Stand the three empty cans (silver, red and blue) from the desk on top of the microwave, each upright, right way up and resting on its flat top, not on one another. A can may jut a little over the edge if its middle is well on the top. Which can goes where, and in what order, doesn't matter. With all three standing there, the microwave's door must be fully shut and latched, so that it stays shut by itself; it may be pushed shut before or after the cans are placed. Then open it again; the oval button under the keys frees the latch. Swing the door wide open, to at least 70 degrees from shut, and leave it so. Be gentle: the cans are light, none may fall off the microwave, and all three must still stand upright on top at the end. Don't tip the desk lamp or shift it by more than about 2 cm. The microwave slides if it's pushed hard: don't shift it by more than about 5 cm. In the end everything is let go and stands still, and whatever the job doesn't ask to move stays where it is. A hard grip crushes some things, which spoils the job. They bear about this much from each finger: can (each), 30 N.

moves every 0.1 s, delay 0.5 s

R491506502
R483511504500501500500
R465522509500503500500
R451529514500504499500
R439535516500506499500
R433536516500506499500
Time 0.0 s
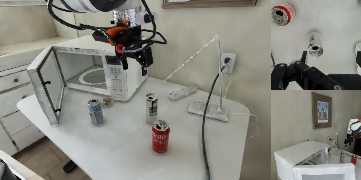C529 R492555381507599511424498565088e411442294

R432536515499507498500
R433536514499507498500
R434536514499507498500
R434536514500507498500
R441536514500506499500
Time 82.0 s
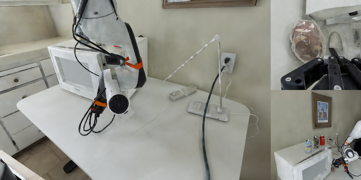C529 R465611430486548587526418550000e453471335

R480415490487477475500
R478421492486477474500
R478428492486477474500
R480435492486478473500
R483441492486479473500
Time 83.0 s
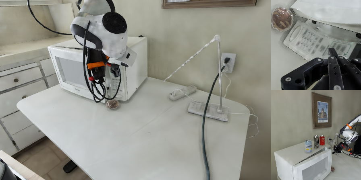C529 R462564427482574565458434563000e418445314

R482457522486482471500
R479470534486483473500
R477481542486485475500
R485497538490491484500
R494509532493496492500
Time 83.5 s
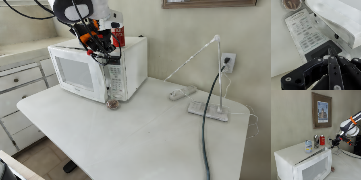C529 R456544431498587550423467554000e406443307

R505512519495499498500
R510511509496501500500
R510506502497501500500
R507503498497502499500
R505501496497502498500
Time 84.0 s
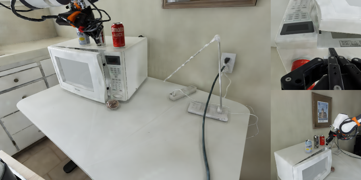C529 R445536445516590541408498540000e404443309

R504501495497502498500
R504502495497501499500
R504501496
R503501498
hold
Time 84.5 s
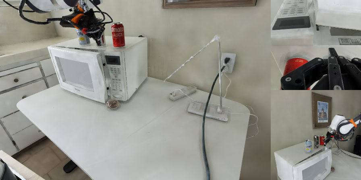C529 R447538449515590541408498540000e410444313

hold
hold
hold
R499508499
R499516498
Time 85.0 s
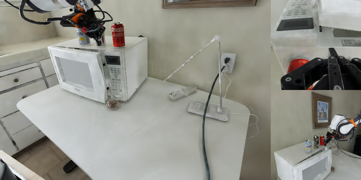C529 R448538447517591538409500541000e410444313

R498523497
R498528497
R495528492
R492526486
R484521476502497500500
R478516468502495499500
R466511455501490499500
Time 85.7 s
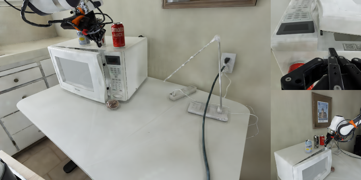C529 R448543447517592537409500541000e411444314

R457507444501487498500
R450501438502485497500
R449496436502484496500
R447494437501484496500
R446494439500483496500
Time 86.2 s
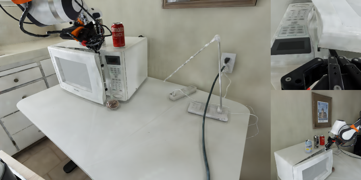C529 R442552441512592537407497536000e409444312

R444494444498483498500
R442494448496483499500
R439495454497483499500
R437495459498483500500
R435496466499482500500
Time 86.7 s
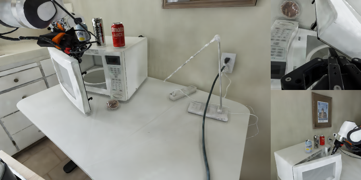C529 R420554424504593537401498517000e395443298

R434496470500482500500
R432497477502482501500
R431497482503482501500
R430498488505482502500
R430498494506481502500
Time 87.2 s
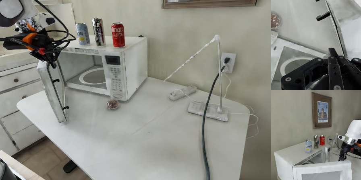C529 R396553409498595531400500495000e389445282

R437497501506483503500
R443497506505485503500
R450498511503487504500
R454499514502487504500
R459499515502488503500
